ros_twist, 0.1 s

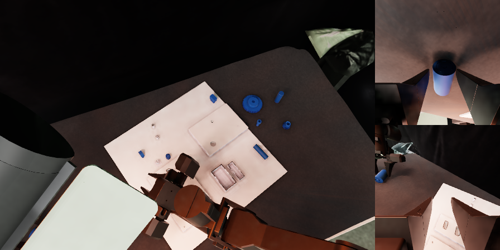R 319 30 138, 73 54 -41, 64 -75 15, 30. L 322 345 21, -24 -24 -94, 69 -72 0, 44. Camera 151 -6 778, 39 -14 -91, -36 -93 -1

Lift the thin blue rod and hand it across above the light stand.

right_twist: {linear: {x: 0.000, y: 0.000, z: 0.000}, angular: {x: 0.00, y: 0.00, z: 0.00}}
right_gripper: {position: 0.031}
left_twist: {linear: {x: -0.004, y: -0.001, z: 0.024}, angular: {x: 0.00, y: 0.00, z: 0.00}}
left_gripper: {position: 0.045}
